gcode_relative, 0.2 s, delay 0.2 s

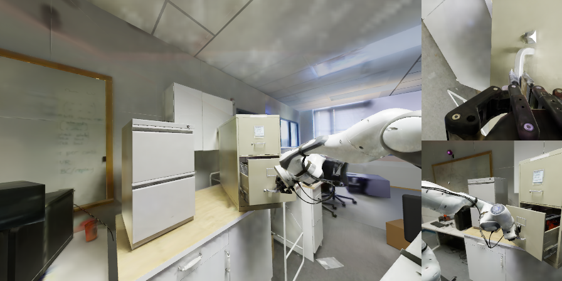R 472 -324 226, 67 -6 -74, 68 -35 64, 12. Camera 46 496 545, 82 -58 2, -58 -82 -3

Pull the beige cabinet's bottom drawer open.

G91 G1 X-24.9 Y12.9 Z0.2 A3.5 B-0.8 C2.5 S0.0
